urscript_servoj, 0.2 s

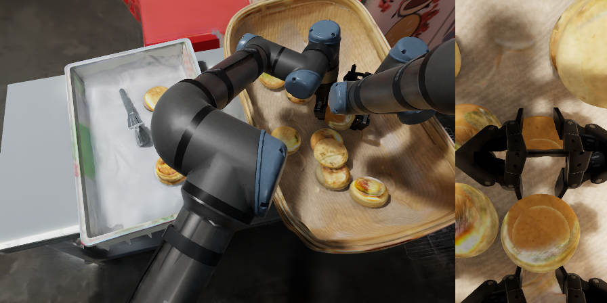R joints -90 -135 -104 -30 94 -69, 607 -416 32, 2 6 -100, 93 -36 0, 48. L joints -121 -163 -43 -62 76 -101, 645 -320 33, -9 -22 -97, 93 -36 0, 45. Camera 72 -11 894, 45 0 -89, -2 -100 -1
servoj([-1.5719, -2.3476, -1.8168, -0.5307, 1.6345, -1.2113]) # right
rq_move(116) # right
servoj([-2.1126, -2.8381, -0.7468, -1.0868, 1.3294, -1.7604]) # left
rq_move(125) # left

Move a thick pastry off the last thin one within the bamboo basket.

servoj([-1.5737, -2.3558, -1.8133, -0.5239, 1.6378, -1.2146]) # right
rq_move(115) # right
servoj([-2.1122, -2.8470, -0.7383, -1.0839, 1.3247, -1.7580]) # left
